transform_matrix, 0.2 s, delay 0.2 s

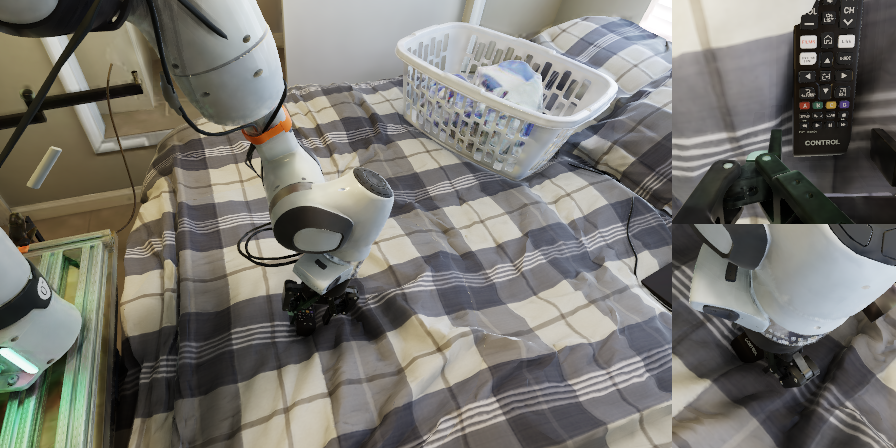R 445 -76 91, -30 0 -96, 94 -20 -29, 64. Camera 334 -479 787, 26 65 -71, 94 -34 3
matrix: 0.191 0.936 -0.296 0.445 0.980 -0.200 0.000 -0.076 -0.059 -0.290 -0.955 0.091; gripper: 0.064

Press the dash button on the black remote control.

matrix: 0.190 0.941 -0.281 0.440 0.980 -0.198 0.000 -0.075 -0.056 -0.276 -0.960 0.083; gripper: 0.030
